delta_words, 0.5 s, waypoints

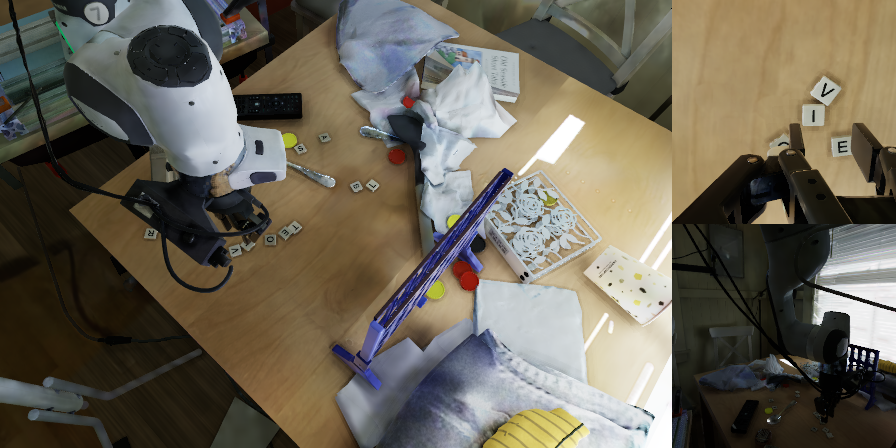R -141 613 307, -1 100 0, -81 -1 58, 38. Camera 676, 2 89 46, 100 -2 0

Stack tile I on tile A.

R right 3 down 35 away 3 open 4
